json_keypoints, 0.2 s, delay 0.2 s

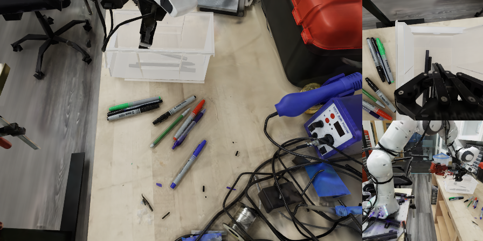R 571 269 74, -29 4 -96, 12 99 0, 7. Camera 623 -206 546, 5 46 -89, 100 -9 1
{"arm": {"points": [605.4, 264.9, 188.3, 568.9, 255.8, 73.5, 572.1, 282.5, 73.5]}}

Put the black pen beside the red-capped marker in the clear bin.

{"arm": {"points": [605.6, 263.6, 188.9, 569.6, 256.5, 74.1, 572.4, 278.8, 74.0]}}
